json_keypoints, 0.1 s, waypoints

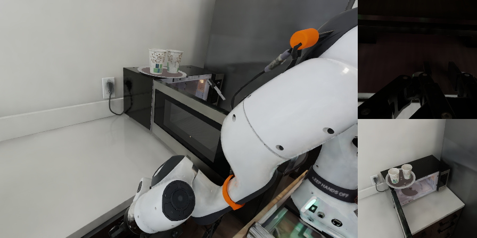R 335 539 -66, 55 11 -83, -20 98 -1, 28. Camera -18 664 489, 70 -58 -42, -59 -80 12
{"arm": {"points": [269.1, 525.9, 33.5, 340.0, 515.0, -65.6, 330.5, 562.0, -65.9]}}

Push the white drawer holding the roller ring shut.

{"arm": {"points": [291.8, 533.2, 28.7, 364.2, 524.8, -69.5, 353.5, 571.5, -69.8]}}
